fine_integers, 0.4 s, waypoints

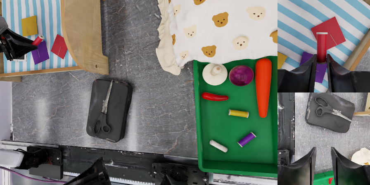R 100 -117 262, 23 60 -76, 92 12 37, 30. L 469 208 178, 38 -59 -71, -81 -58 5, 19. Camera 301 -349 675, -1 29 -96, 1 -96 -29
10033,-11740,26237,-17061,-21930,-9718,2967,46854,20835,17775,23187,-11654,9155,1876

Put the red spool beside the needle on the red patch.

10014,-11774,26358,-17024,-21915,-9680,2890,46647,20251,14214,23717,-10809,9820,622
